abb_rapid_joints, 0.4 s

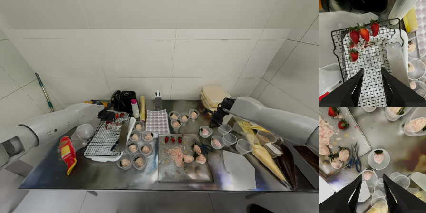R joints -73 -52 90 76 -28 -47 53, 675 -315 170, 9 15 -98, 86 -51 0, 51. L joints 74 57 -95 -68 92 50 -4, 726 447 157, 34 -6 -94, -17 -99 1, 43. Torso joints -176. Base. Camera 151 61 780, 77 1 -64, 1 -100 0
T_ROB_R: MoveAbsJ [-73.1,-52.3,90.4,76.5,-27.7,-47.5,53.2], vmax, fine, tool0;
T_ROB_R: g_MoveTo 51.4;
T_ROB_L: MoveAbsJ [74.2,56.6,-94.9,-68.2,92.1,49.6,-3.5], vmax, fine, tool0;
T_ROB_L: g_MoveTo 43.2;
Set_torso [-176.2];
Set_base [0.0,0.0,0.0];

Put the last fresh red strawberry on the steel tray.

T_ROB_R: g_MoveTo 52.1;
T_ROB_L: MoveAbsJ [75.3,56.7,-96.6,-63.2,87.5,49.6,3.8], vmax, fine, tool0;
T_ROB_L: g_MoveTo 43.5;
Set_base [-0.1,0.2,0.0];
